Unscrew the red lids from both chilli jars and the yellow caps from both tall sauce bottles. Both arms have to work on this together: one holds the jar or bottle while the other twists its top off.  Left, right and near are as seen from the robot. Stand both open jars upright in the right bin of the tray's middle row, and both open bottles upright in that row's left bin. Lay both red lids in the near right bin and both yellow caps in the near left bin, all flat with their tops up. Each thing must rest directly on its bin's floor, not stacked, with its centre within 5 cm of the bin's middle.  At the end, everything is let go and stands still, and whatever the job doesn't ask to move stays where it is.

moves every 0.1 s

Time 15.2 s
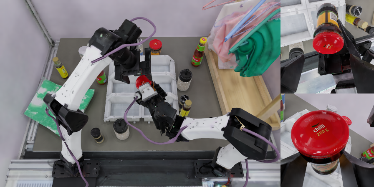C560 R504691370464502593585460534058 L497671364535591523594466491087

R505514495499501496490 L500507500
R504512497499501496490 L497507501
R502507499 L496506502
R501502500 L497504502
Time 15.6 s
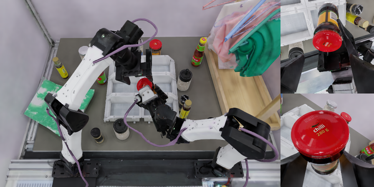C560 R505694369465504594584457533058 L497672363534591522594467490087

L497503502
L497503502
L497503502
L498500502
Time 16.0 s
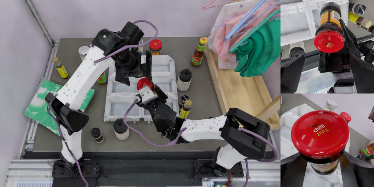C560 R505694369466504594584457533058 L497674363532592521595469491087

L499497502
L500494501
L499494500
L499494499
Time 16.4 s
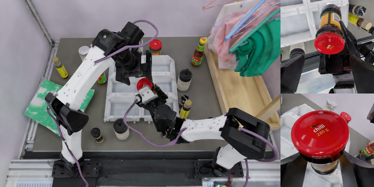C560 R505694369466504594584457533058 L497674364532592522595469491087

L499495499
L499497499
hold
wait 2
L507504505506507498500
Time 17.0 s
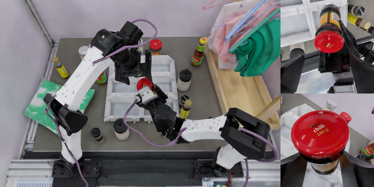C560 R505694369465504594584457533058 L497673364533591523594468491087

L515507509513514497500
L516516507513516498500
L518520505511515499500
L514521504506510500500
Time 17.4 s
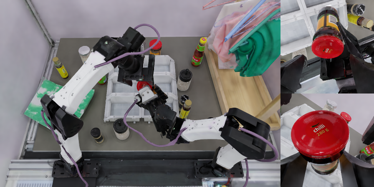C560 R505694369465504594584457533058 L499678364536590526592469478087

L510522503502506501500
L506515503501503501500
L504509502
L503504501
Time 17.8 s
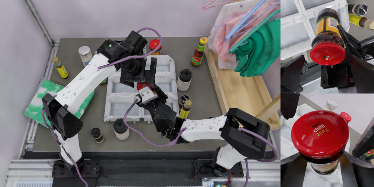C560 R505694369465504594584457533058 L501681364537590525592469476087

L503504501
L502504500
L502504499
L501503499500502501460
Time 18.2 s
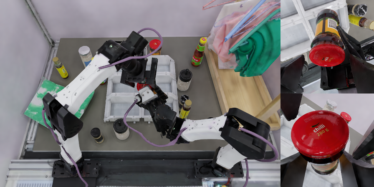C560 R505694369465504594584457533058 L501682364537589526592470474081

L500502500500501500460
L500501500500500500460
L499501500500500501460
L499501500499500501460
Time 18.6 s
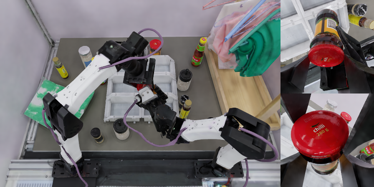C560 R505694369465504594584457533058 L501682364537589526592470474065

L499501500499500500460
L499501500497494499490
L498501500494487497490
L497501500489477494490
L497501500485467490490
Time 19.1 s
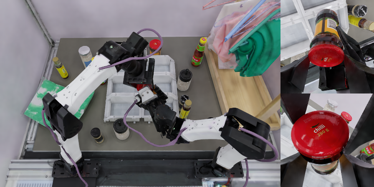C560 R505694368465505593584457534058 L501683364536589526593468481065

L497500499481457487490
R501498501 L498499499478451485490
R502497502 L498498499475445483490
R503496502 L498498500474443482490
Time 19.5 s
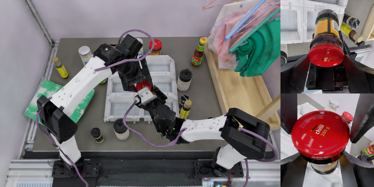C560 R504695368464506593583456535057 L500683364536589526587457525065

R503496502 L498498499474443482490
R503497502 L498497498475444482490
R503497502 L498498498476448484490
R502497502 L498498498477452485490
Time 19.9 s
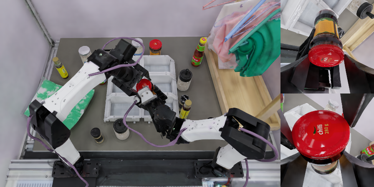C560 R504694368464505593583456534057 L500683363537589528556455569065

R502498501 L498499498479459487490
R502499501 L498499497482465489490
L493494493486475494490
L487489489489484498490
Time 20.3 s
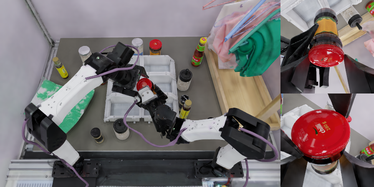C560 R505694368465504594584457533057 L500682363539588527529460587065

L486484491492490499490
R500502500 L487481493495493499490
R500502500 L490483494496495500490
R499503500 L492487496497496500490
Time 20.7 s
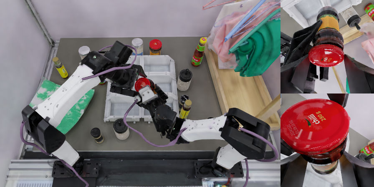C560 R505693369467503594585457532057 L498679361538589527526462589065

R498502499 L494491498497496499490
R497502499 L495494499498496499490
R497502499 L495494499498496499490
R497502499 L495494499498497499490
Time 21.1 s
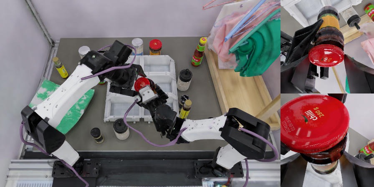C560 R506693369467503594585457531057 L498678361538589526525463590065

R498502499 L496494499498497499490
R498502499 L498495500
R498502499 L500496499
R498502499 L501498499
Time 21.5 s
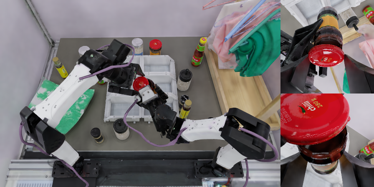C560 R505694369466504594585457532057 L497677361537589526522464591065

R499501499
hold
hold
hold
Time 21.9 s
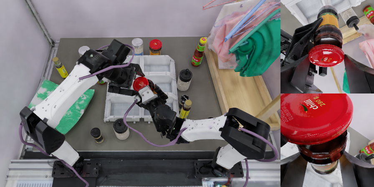C560 R505694369466504594584457533057 L497677361537589526522465591065

hold
R507503488498500500490
R514506476497500500490
R524508460491496501490
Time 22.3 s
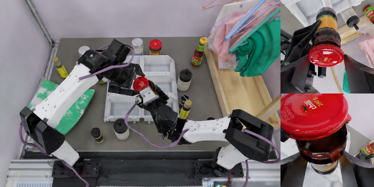C560 R506693365464505593584459535057 L497677360538589526522465591065

R533512449485492501490
R542512446481491504490 L499510501503507508490
R546512447480492506490 L497519501505513516490
R539526444480492505490 L500531502507523526490
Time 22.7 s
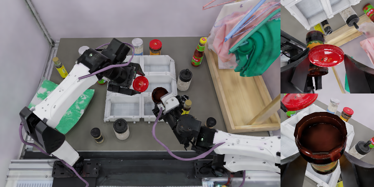C560 R518684350454507589586477546057 L497676361536589527527462588065

R532542440481491501490 L502546503508529534490
R522553440480487499490 L506556501507535539490
R519554443479486499490 L505558500507537541490
R514539459484489501490 L504553501507538541490
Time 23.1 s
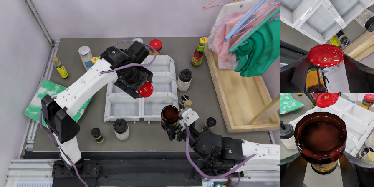C560 R524688330436514576576496565057 L502688362517595525563470572065

R508525472489493502490 L503550502508538540490
R504521487494498499490 L501548502506538541490
R502523497497502494490 L499548501505538542490
R502522502498503493490 L499544503504538541490
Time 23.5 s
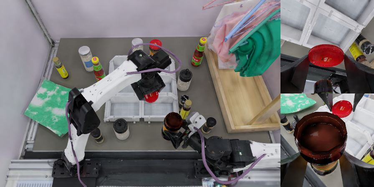C560 R525689324430515570571505570057 L508699362497596529590490543065

R502519503499504493490 L498542502504537541490
R502517503500504494490 L498535501503533536490
R502516503500504494490 L498529501503529532490
R502515503500503494490 L497522500503521524490
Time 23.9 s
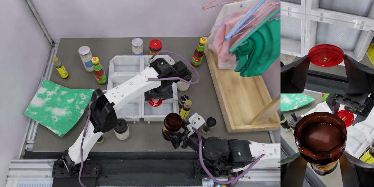C560 R525692325432517571572504569057 L513708363483592535598513515065

R501510502500502496490 L497516500503515519490
R501505501 L493512500502509514490
L492509501502506512490
L490510501501504511490
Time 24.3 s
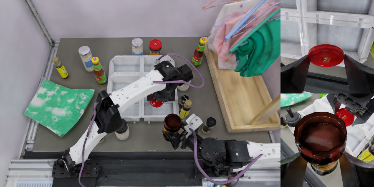C560 R526694325433519572573501568057 L514709363481591537598518507065

L490510501501503510490
L491511501501503510490
L491512500501502510490
L492511500500502509490
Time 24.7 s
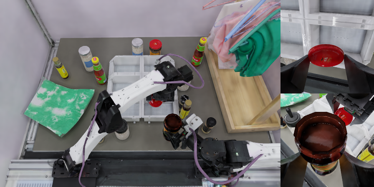C560 R526694325433519572574501568057 L513711363477589538597522506065

L494508499500502506490
L497502499500501503490
L498498500
L499498499
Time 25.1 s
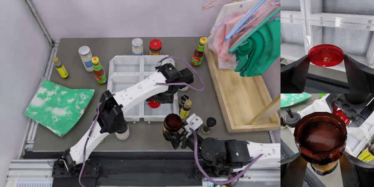C560 R526694325433519572574502568057 L512712363473588539596527504065

L500498499
L500498499
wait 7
L507507500502501496490
L513515501504502493490
L514529501504502493490
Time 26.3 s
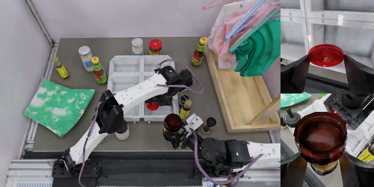C560 R526694325433519572574502568057 L510717361471588537595530503065

L518534504505501491490
L516537505505500492490
L511540505504500493490
L508532504503500494490
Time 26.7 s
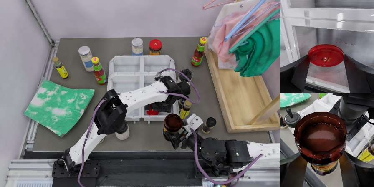C560 R526694325433519572574502568057 L510730360471588537595530502065

L507523504503500495490
L509512505503500495490
L507509503502500496490
L505507503502500497490
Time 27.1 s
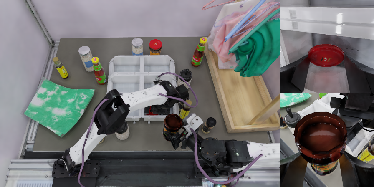C560 R526694325433519572574502568057 L510735359472588538596529502065

L504505502501500497490
L505502503502500497514
L506500503502500497508
L506499503502500497508
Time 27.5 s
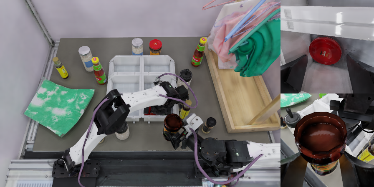C560 R526694325433519572574502568057 L510736359473588538596529502073

L504500503
L503500503
L502500502
L502499502
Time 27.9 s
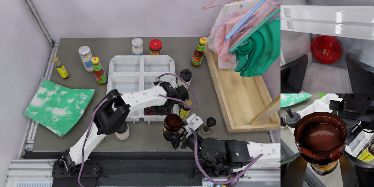C560 R526694325433519572573502568057 L510736359473588538596528502073

L502499502
L502499502
hold
hold
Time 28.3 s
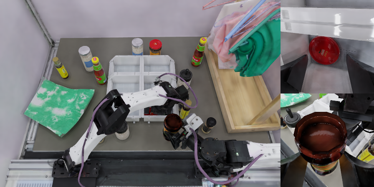C560 R526694325433519572573502568057 L511736360474588539596527503073

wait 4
L493485497498500503500
L488472494496500506500
L493450497497500502500
L500432501499501498500
L492427504501501489500
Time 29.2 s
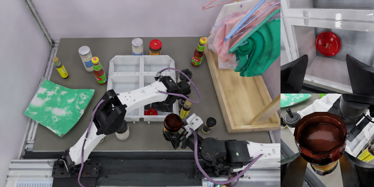C560 R526694325433519572573502568057 L512725361475588540597526503073

L481429505501502482500
R486492504501493502490 L453440501498502479513
R473485508501487504490 L437449503497502477513
R469481530502488505490 L430462502495502478510
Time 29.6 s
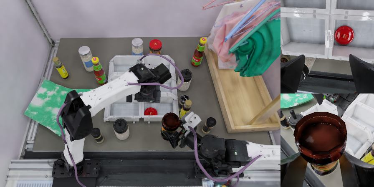C560 R523694327430519569571503570057 L493704360490591540599509505085

R470478549504492504490 L432469500494504479500
R474476561504496505490 L438473499493505479500
R475468566505497507490 L439475498493505479500
R475457568507498510490 L447478501494504481500
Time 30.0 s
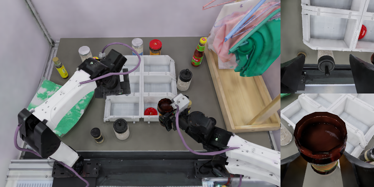C560 R521702347438531572576501565057 L468692360505592538599490511085

R476447574509501512490 L455481502495504482500
R481448578511508513490 L469489503496503487500
R485454581510514512490 L478496503495502491500
R487462581510521512490 L493501501496503494500
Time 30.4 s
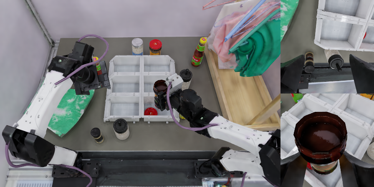C560 R517701368444531577582503558057 L453687362512591539596480517085

R490467582509528512490 L503503499496504495500
R491470576509531512490 L508502499497505496500
R493472571508532512490 L508502499497504496500
R493471553508525511490 L508503500498504497500
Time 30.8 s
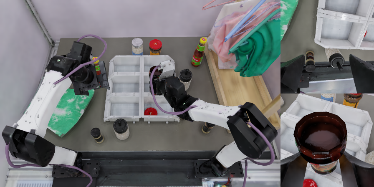C560 R513704388464529589593504536057 L453687362514592538596479516085

R490469539507517510490 L507502500498504497500
R492465524508510509490 L507502501498503497500
R493462517508506509490 L505502502498502498500
R496465513508504508490 L503503502
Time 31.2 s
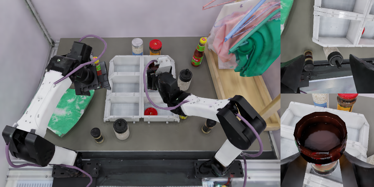C560 R511703393472528592596505528057 L454687361517592536596477513085

R497468511507504508490 L502502503
R497469511507503507490 L500501503
R497469510507503507490 L500499502
R497471510506503507490 L499498502
